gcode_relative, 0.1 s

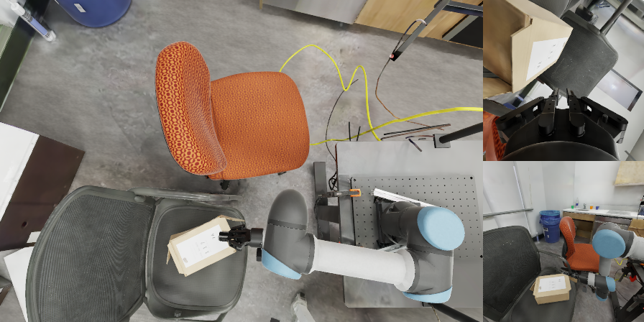R 635 44 672, 99 -6 -12, 13 58 81, 18. Camera 557 -74 1868, 0 -15 -99, -100 2 0

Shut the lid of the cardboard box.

G91 G1 X0.7 Y-0.2 Z4.2 A0.0 B-0.3 C-0.2 S58.9
